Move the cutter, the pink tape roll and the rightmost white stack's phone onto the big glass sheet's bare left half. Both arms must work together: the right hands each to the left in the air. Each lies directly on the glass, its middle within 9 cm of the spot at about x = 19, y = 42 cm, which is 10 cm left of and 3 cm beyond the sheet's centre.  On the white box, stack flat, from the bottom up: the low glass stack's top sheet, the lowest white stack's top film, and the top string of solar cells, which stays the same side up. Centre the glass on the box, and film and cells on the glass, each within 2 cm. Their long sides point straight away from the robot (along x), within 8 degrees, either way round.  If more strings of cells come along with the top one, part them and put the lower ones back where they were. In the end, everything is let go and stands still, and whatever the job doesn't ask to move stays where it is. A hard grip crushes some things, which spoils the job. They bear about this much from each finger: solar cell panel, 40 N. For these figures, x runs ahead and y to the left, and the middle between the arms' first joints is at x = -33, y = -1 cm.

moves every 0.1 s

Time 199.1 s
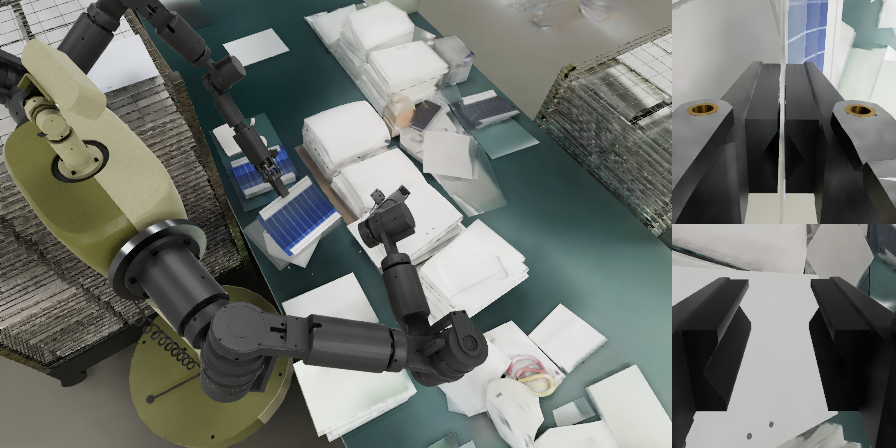C558 R546747425529564571565433534025e544684297 L466755433550568446548427452002e398630476

L491502497500506497500e501505503
L496501499e501503501
hold
hold
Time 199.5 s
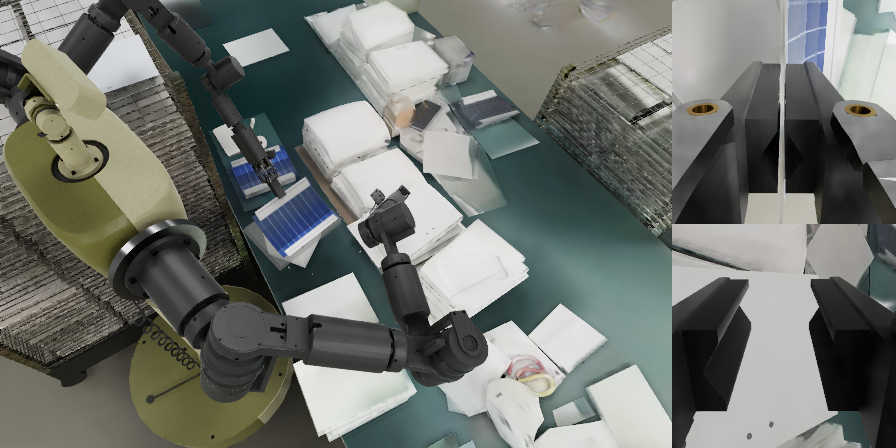C558 R546747425529564571565433534025e544684297 L465755432549567445544426449002e398631477

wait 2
L500507503e502507502
L499520507e504518508
L498522507e503520510
L498512503e501511505
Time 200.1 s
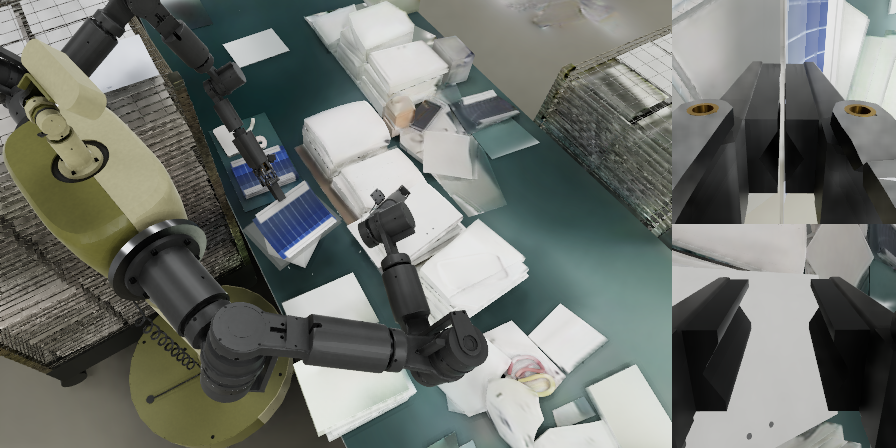C558 R546747425529564571565433534025e544684297 L464762434549567444545426450002e399637479

L499503500
hold
hold
hold
L499506502e501506502
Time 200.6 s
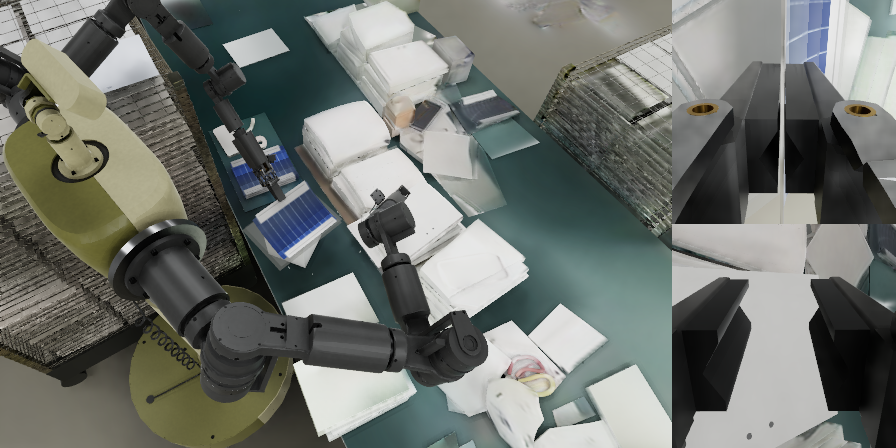C558 R546747425529564571565433534025e544684297 L464762435549567445544426450002e399638480

L496517505e502516507
L495520505e501518508
L498510502e501509504
L499503500
